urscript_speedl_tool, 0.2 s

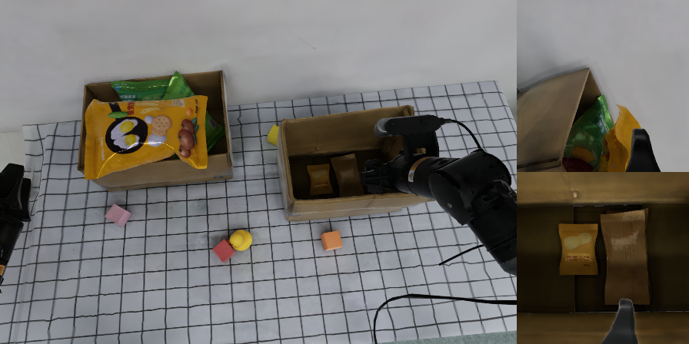R 241 550 212, 0 91 41, 100 -4 9, 67. L -386 503 179, 2 13 99, 35 -93 12, 42. Camera 759, 1 93 36, 100 -1 0

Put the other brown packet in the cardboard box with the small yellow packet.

speedl(in_tool([0.001, -0.001, 0.002, 0.00, 0.00, 0.00]), a=5) # right
rq_move(82) # right
speedl(in_tool([0.000, 0.000, 0.000, 0.00, 0.00, 0.00]), a=5) # left
rq_move(148) # left
